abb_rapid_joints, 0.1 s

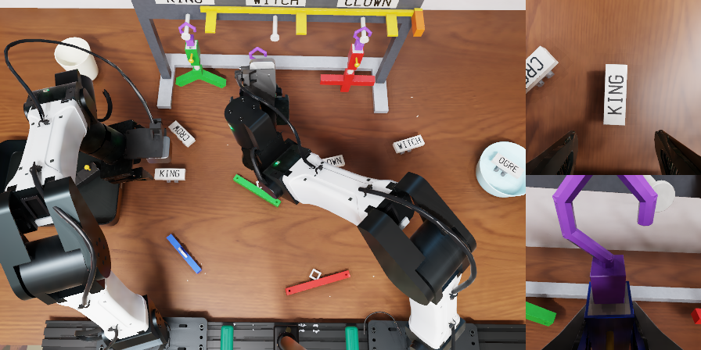R joints 47 116 72 23 43 11, 461 52 173, 96 1 -27, 2 -100 5, 23. L joints 15 105 76 -67 24 105, 316 270 97, 3 -40 -92, -100 -4 -1, 53. Camera 10 43 892, 34 1 -94, 1 -100 0
T_ROB_R: MoveAbsJ [46.9,115.8,72.1,22.9,43.4,11.5], vmax, fine, tool0;
T_ROB_R: g_MoveTo 23.2;
T_ROB_L: MoveAbsJ [15.2,105.0,75.6,-66.8,23.8,104.6], vmax, fine, tool0;
T_ROB_L: g_MoveTo 52.9;

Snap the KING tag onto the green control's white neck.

T_ROB_R: MoveAbsJ [46.5,116.6,74.5,23.8,44.1,12.8], vmax, fine, tool0;
T_ROB_R: g_MoveTo 6.6;
T_ROB_L: MoveAbsJ [14.8,106.9,76.3,-67.1,23.9,106.0], vmax, fine, tool0;
T_ROB_L: g_MoveTo 53.4;
